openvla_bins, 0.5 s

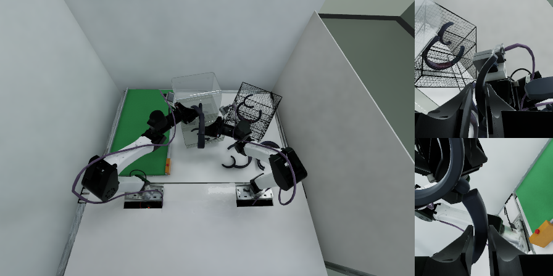R -26 -35 785, -96 -27 -5, -6 3 100, 14. L -44 -127 765, 78 -60 17, 37 23 -90, 11. Camera 964, 4 -47 -88

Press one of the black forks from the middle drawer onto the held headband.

129 125 122 138 124 134 0 128 128 126 127 127 129 0
